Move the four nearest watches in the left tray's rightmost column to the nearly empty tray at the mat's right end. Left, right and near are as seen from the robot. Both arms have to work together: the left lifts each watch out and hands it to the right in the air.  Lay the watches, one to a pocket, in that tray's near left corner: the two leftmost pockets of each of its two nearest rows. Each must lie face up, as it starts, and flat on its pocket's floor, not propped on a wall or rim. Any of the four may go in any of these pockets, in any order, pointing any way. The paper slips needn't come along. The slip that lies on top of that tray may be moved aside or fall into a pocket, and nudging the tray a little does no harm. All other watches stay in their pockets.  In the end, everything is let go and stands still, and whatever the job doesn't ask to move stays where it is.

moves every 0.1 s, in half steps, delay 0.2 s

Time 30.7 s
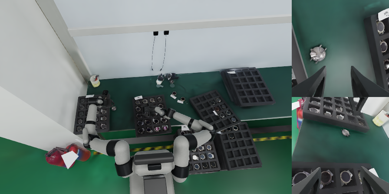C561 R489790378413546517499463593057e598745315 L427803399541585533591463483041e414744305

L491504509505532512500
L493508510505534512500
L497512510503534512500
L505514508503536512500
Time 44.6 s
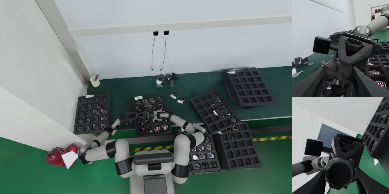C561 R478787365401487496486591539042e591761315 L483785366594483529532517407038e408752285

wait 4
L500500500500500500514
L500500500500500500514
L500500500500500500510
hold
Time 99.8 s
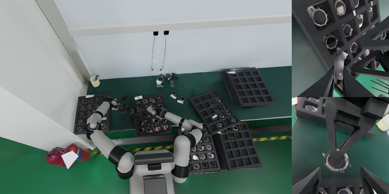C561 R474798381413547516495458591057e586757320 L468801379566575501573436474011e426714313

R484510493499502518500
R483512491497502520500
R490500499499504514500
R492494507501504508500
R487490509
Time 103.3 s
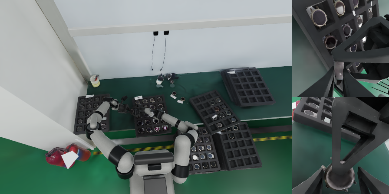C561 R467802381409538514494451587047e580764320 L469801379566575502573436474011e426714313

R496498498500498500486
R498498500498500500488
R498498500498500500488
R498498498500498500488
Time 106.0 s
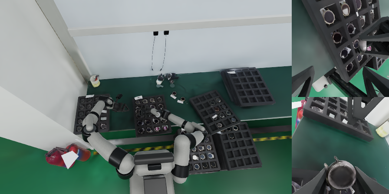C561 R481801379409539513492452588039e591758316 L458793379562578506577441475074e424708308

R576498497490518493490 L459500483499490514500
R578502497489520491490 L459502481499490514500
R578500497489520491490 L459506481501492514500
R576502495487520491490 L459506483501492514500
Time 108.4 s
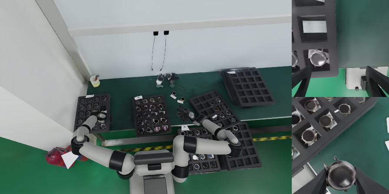C561 R571803373453578542559492581039e613710286 L416808361503598521600496506080e416704292

R575506493484520493490 L479538487e509506515
R575504493486520493490 L481540489e511506519
R574500495489520491490 L494532498
R578500497489520491490 L503524512
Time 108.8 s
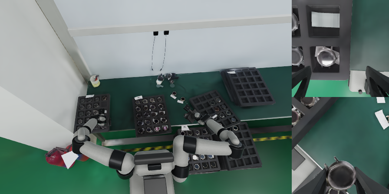C561 R586806370463584539569498572039e612707284 L411816357497598520599501510080e416706293

R576502497486520493490 L504524506
R574504497486520493490 L502524498
R572504499488520493490 L502512502
R568506496488518493490 L502504504
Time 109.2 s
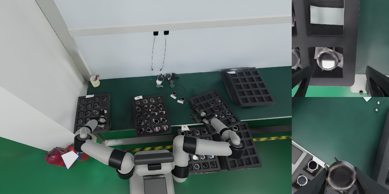C561 R602807368474590535579499561039e612707284 L411821357497598520599501511080e416708295

R566508498486518493490 L502500504e511492511
R564512498486518495490 L502500504e513492511
R564516496488518497490 L504498504
R565520494488516497490 L504498506
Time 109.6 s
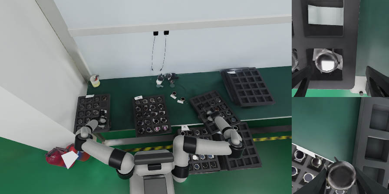C561 R617808368485594530587498549039e612708285 L410822357497598520599501510080e417709296

R558522496494508498490 L500500502
R548522499
R536520498
R526520502
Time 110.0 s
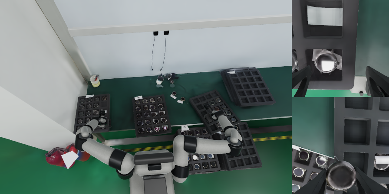C561 R630812366490596526592499540039e613711288 L411822358498598521599500510080e418708297

R518518505
R512520503 Le510494507
R510516503 Le510494507
R506510504 L502496504
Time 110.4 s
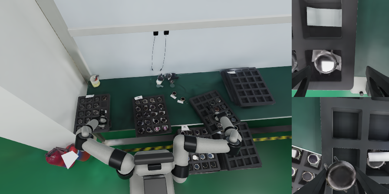C561 R636816366490596526592499540039e613714289 L411822358498598521599500510080e418708297

R504508504 L502496504
R502510504
R500512504 L500500500
R500512504
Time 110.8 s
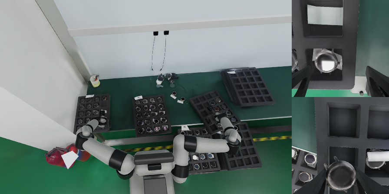C561 R638818365490596525592499540039e614716290 L411822357497598521599501510080e419707298

R500510506
R502506506
R500500506
R500498504
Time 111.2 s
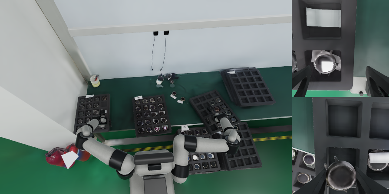C561 R638820365490596525592499540039e614717291 L411822358498598521600500510080e419707298

R500498504
R500498504
R502498504
hold
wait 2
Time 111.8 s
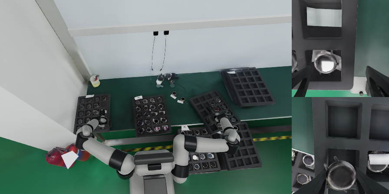C561 R638820366490596526591499541039e614718291 L411822358498598521600500510080e419707298

hold
R500502502500496502490 L498510508499500508500
R500504506500490500490 L495520514499498514500
R502506506500488500490 L497528512497500518500
R498508506500488502490 L500532502495500520500
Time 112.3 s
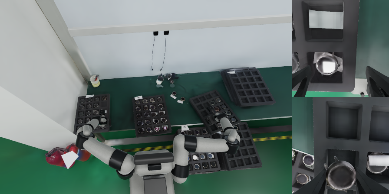C561 R638821366489596525590499543039e614718291 L410822359494598521599504510080e419708299

R500510502498492500490 L498526504497500516500
R500510500 L500524504499500510500
R498510502 L496520500500500506500
R500510500 L498518500
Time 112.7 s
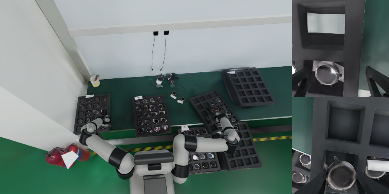C561 R638822367487596524587499549039e614720292 L410827361483597519598515510080e421712304

R500510500 L502512500500500494500
R500510500 L506510498501500486500
R498510500 L508506495503500482500
R500510500 L503506490503498480500
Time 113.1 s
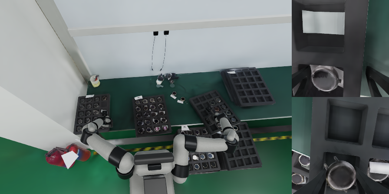C561 R638824367487596524587499549039e614721293 L410830360485597519599514510080e421714305

R502508502 L503502488501498478500
R502508502 L507498488501500478500
R502506502 L515496489502500476500
R502506502 L517496491502500476500
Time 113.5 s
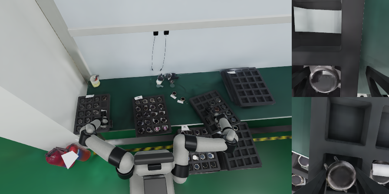C561 R638826367487596524587500549039e614723293 L411830360498598522599499511080e420713303

R502504500502498500514 L514496493500500476500
R500500502502498500505 L512494493499500478500
L512490493500502476500
L512486493500502474500
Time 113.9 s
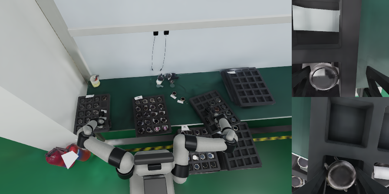C561 R638827367486596524587500549041e614723293 L412829360512596524598485511081e418712300

R502492500 L512482495500500472500
R502482500 L512482497500500472500
R502464498 L514484499501502478500
R502452498 L516490499501502486500
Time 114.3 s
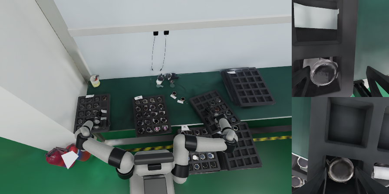C561 R638827367486596524587500549042e614723293 L412825359528593525594469511081e417712298

R502454498 L516492501501500490500
R499480492 L520490501499502492500
R497498490 L522488501498502494500
R495506490 L524490502498502500500
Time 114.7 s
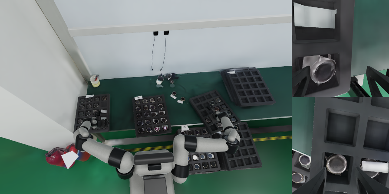C561 R639818369488596526587498550042e614718292 L412824358534591526592463511081e417711297

R495506492 L526492504500502504500
R495506492 L528496500508498506500
R495506492 L528498498513496509500
R494504494 L501502490515494513484
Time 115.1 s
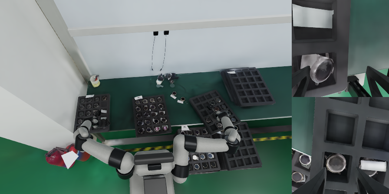C561 R639817369488596526587498550042e614718291 L414822359532591526593465510081e416710296

R496502498 L479502487513492513484
R500500498 L481502487511494511492
L488502493507496508500
L486502493509496509488
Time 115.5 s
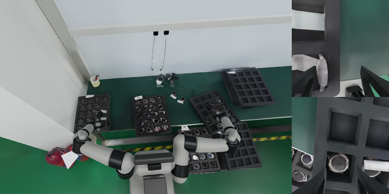C561 R638818368487596525587499550042e614718291 L416822359524590536595470510064e415708292

L485502491513496509488
L485504485511496509494
L487504487506496506500
L495504492
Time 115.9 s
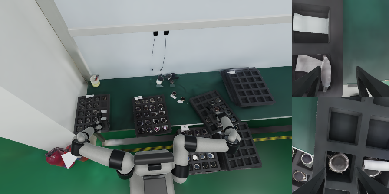C561 R638818368487596525587499550042e614718291 L414822359519587545596474509051e414708289

L498504494
L496502494
L496502494
L496502494
L498502496
hold
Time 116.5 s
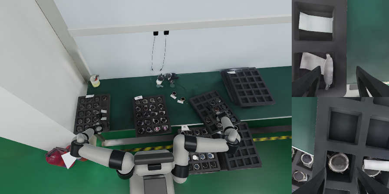C561 R638818368487596525587499550042e614718291 L413822359517587547596476510051e414708288

hold
hold
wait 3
R486488501502496502516 L494500498500500500496
R472478500504494502516 L490500497
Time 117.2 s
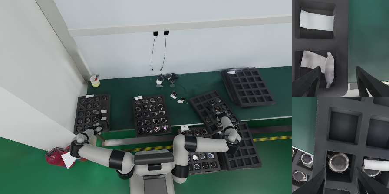C561 R638818368487596525587499550042e614718291 L413822358517587546597476510051e414708288

R452470501508488504509 L484500497500500500484
R441462510512484505500 L484504497500500498487
R439464512514486505500 L480504497500498500482
R437470512514486505500 L484506497500500500489
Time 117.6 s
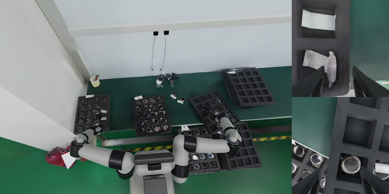C561 R631815366481595525584502555057e613714289 L412823357517587546597476510037e413708288

R435474510512486505500 L490506501500500500489
R433476510512486503500 L494506502
R433476512514484503500 L502510504
R431478512514484505500 L504510504
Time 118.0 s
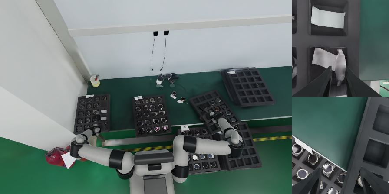C561 R617810368474592530577501563057e613709286 L409824356516587546597477511018e413708288

R435480512512486505500 L506508504
R433482512512486505500 L509504509
R431482512514484505500 L508502506500502498490
R431484510514484503500 L506502506500502498490
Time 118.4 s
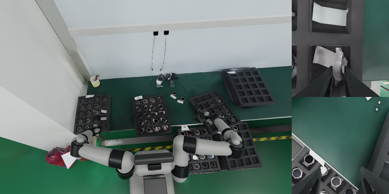C561 R603807369466588533570500571057e612707284 L409826356516588546597477511017e413709288

R433484512512484503500 L502496504500500498495
R431484514512484505500 L502490504
R429484514514484505500 L498472504
R421488511514484505500 L494458504
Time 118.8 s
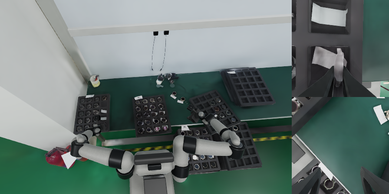C561 R589804370460585535563498578057e612706284 L409826356516588546597477511011e413709288

R423488511514484505500 L494442504
R423486513514484507500 L496440500e495472460
R423486513514484507500 L508440504498504496490e496476466
R423488511514482507500 L510444507496508494490
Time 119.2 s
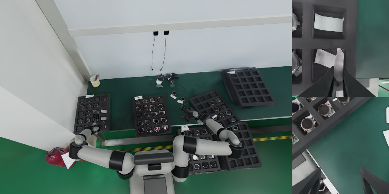C561 R575802371452580536554495584057e612708285 L409818357517587546597476511011e413705285

R421488511514482507500 L525450514497512492490
R423490511512484505500 L539452524497514490490
R419488511512484507500 L548460527497514490490
R419488511514484507500 L554466527495516490490
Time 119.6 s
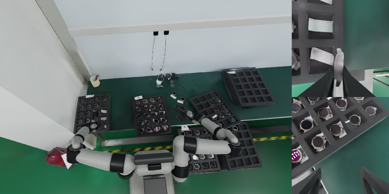C561 R562800372445576536546491588057e613710287 L411810357521588542596473508011e413702281

R423488513514484507500 L556470528495516488490
R421488513514484507500 L554472531497514488490
R421488511514484507500 L554476529495514490490
R419486513516484507500 L556478528495516490490
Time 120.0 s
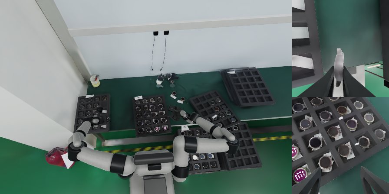C561 R546799374437570534535487593057e612716292 L422803362533587535594465499011e415700284

R421486515516486507500 L558478528495516488490
R421486513514486507500 L556482528495514488490
R421488513514484507500 L556486528495514490490
R423488513514484507500 L559488526495516490490
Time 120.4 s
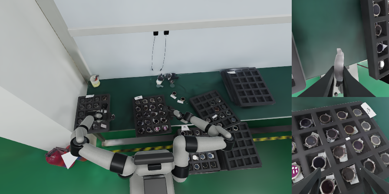C561 R531797375431565531526482595057e611723297 L432799366543586528590457491011e417700290

R423488513513484509500 L561492522493516488490
R427492515514486507500 L559494522493514488490e508520537
R425492515514486507500 L559496522493514490490e510522537
R421492511511484509500 L561500518493516490490
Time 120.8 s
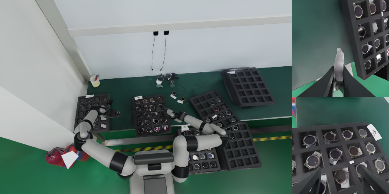C561 R515796376424559528516475596057e608731303 L443797372552583521585450484011e420701297

R425494513512484507500 L559504516491516489490
R425496513512486507500 L561504520493516488490
R421494513511486509500 L563504520495514488490
R421494511511484509500 L563510516493514488490
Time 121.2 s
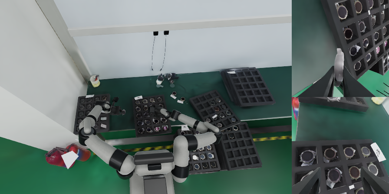C561 R501796377419554524507469595057e603740310 L454797376559580512580444479011e423705304

R427496511511484509500 L553514511493512492490
R437496512512488507500 L542514509496508494490
R451496511510492505500 L530510502496506496490
R459498509506494504500 L518508503
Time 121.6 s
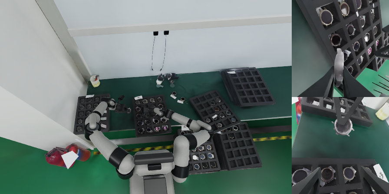C561 R487796378415549518499464593057e596748316 L464799379565576504574438474011e427709311

R465500510 L516504503
R471502508 L514504501
R477498509 L512504501
R483500509 L512502503
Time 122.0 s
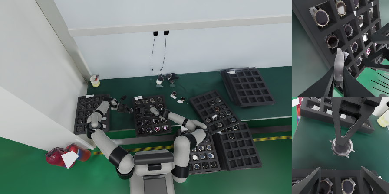C561 R479797379413547516496461592057e591752319 L467801379566575502573437474011e428711313

R487504509 L510500503
R488504507 L508498502
R488504507 L504496502
R488504507 L504496502
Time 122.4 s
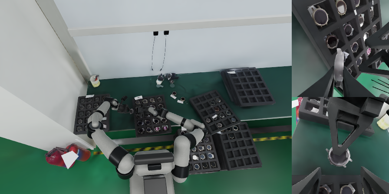C561 R476797380413546516496461592057e588754320 L468802379566575501573437474011e429712314

R489502509 L504496502
R494500508 L502498502
R498498508
R499498508
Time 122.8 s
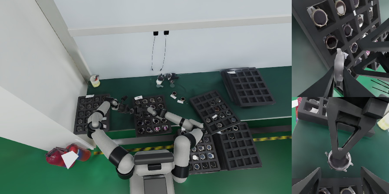C561 R474798380413546516496461592057e587755321 L469801379566575501573436474011e429712314

R499498508
R500498506
R500500506
R500500504
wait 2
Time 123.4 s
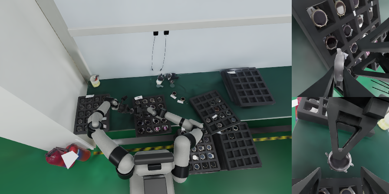C561 R474798380413546516496461592057e586755321 L469801380566575501573436474011e429712314

hold
R490504501510494503500
R482508501516486507500
R480506497513486509500
R484502499506492504500
R484498501
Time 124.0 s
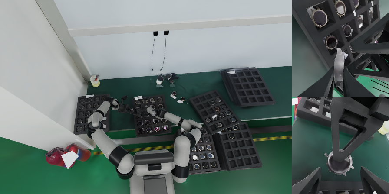C561 R472800381411543515493454589057e585757321 L469801380566575501573436474011e429712314

R486498503
R488500501
R492502501
R492502501
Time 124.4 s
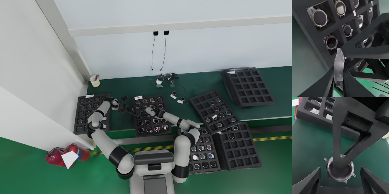C561 R469801381410542514491453588057e582759322 L469801380566575501573436474011e429712314

R494500502500498500487
R496498500500498500487
R498496500500500500477
R500496500502500500484
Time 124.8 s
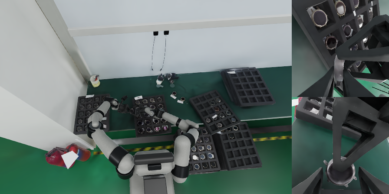C561 R468801381410542513491453588048e581760322 L469801380566575501573436474011e429712314

R500496500502500502488
R500498500500500500488
R500498500500500500488
hold
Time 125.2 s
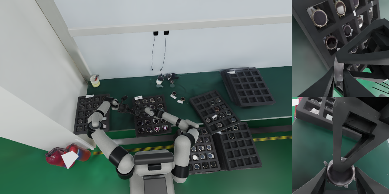C561 R468801381410542513491452587040e581760322 L469801380566575501573436474011e429712314

hold
hold
hold
L500500500500500500514
L500500500500500500514
L500500500500500500511
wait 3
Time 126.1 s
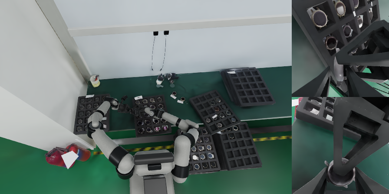C561 R468801381410542513491452587039e581760322 L469801380566575502573436474023e429712314

hold
L498496500500500500507
L494492500500500500507
L482482499500498500510
L474470498500500500507
R516494497 L456458499500498502519
